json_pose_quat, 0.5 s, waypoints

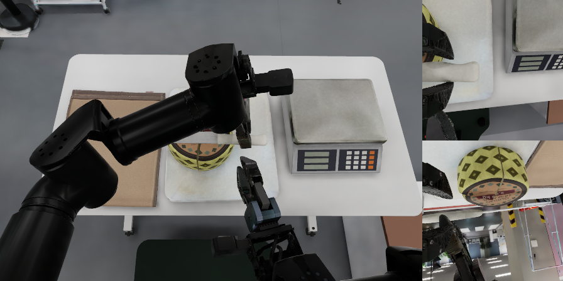R 376 -90 196, 93 27 -26, 29 -9 95, 44. L 450 -109 188, -18 -31 -93, -98 3 18, 38. Camera 170 -9 866, 37 0 -93, 2 -100 1
{"right": {"position": [0.376, -0.090, 0.196], "rotation": [0.324, 0.529, 0.593, 0.514], "gripper": 0.044}, "left": {"position": [0.450, -0.109, 0.188], "rotation": [0.177, 0.695, -0.695, 0.045], "gripper": 0.038}}

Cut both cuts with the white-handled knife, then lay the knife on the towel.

{"right": {"position": [0.386, -0.074, 0.195], "rotation": [0.358, 0.495, 0.595, 0.522]}, "left": {"position": [0.452, -0.107, 0.189], "rotation": [0.173, 0.695, -0.696, 0.046], "gripper": 0.000}}
